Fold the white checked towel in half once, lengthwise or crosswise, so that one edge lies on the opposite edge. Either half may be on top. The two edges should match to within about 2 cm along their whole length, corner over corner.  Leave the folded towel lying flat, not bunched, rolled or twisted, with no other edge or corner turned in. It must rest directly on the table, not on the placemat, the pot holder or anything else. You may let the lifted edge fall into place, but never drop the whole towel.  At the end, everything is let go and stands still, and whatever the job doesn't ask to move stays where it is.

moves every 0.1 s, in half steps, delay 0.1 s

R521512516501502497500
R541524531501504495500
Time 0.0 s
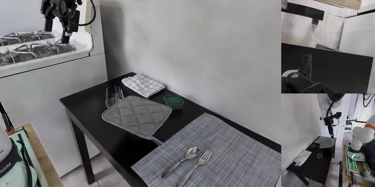C533 R433542385465593492423476559084e394463290

R562538547503504489492
R575546553502506487492
R583546556500506488493
R566532542499504491500
R568530546498502489495
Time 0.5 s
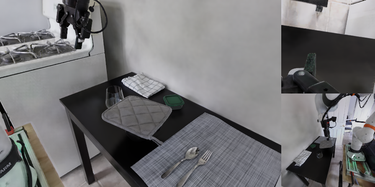C533 R442549392469595496424478562076e398461297

R572532548500502488495
R579536556501502486495
R565530543500502488500
R566532545500502488495
R569536547502504487495
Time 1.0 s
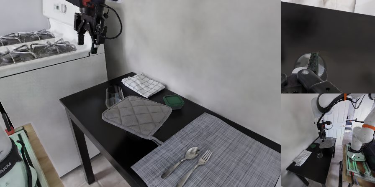C533 R453555400474596498425481563071e404459306

R578540554501504486500
R564532542500504488500
R565536543500504488495
R568538548500506488495
R575544553501506486500
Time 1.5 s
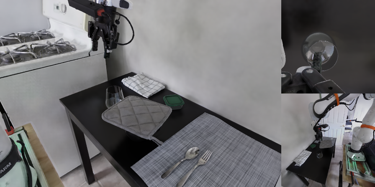C533 R463562407479598500425484565063e411458314

R560536544498506489500
R563540544498506489495
R565544548500506488495
R572548553501506486500
R559540542500506488500
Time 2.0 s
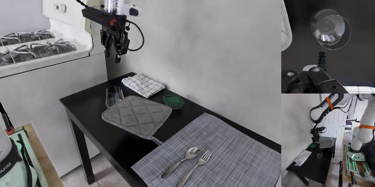C533 R473570415485599502426487566056e418459323

R560544544500506488495
R564548546500506488495
R570554552501506486500
R556544541500506488500
R557548543501506490495
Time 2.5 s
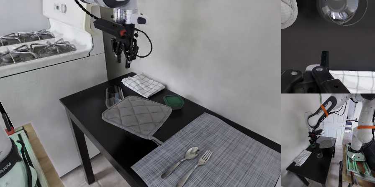C533 R482579422491600503428491568050e425462331

R561552545502506487495
R568558548502506487500
R555546539501506490500
R558552540501506490495
R562556543502506487495
